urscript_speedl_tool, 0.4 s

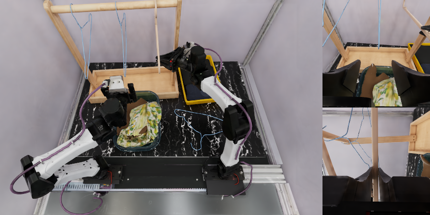R -19 606 623, -82 6 57, 7 100 0, 12. L -176 602 462, -8 -3 100, 100 -3 8, 70. Camera 966, -1 86 50, 100 2 0

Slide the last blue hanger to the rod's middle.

speedl(in_tool([0.000, 0.000, 0.000, 0.01, 0.00, 0.00]), a=5) # right
rq_move(255) # right
speedl(in_tool([0.000, 0.000, 0.001, 0.01, 0.01, 0.00]), a=5) # left
rq_move(48) # left
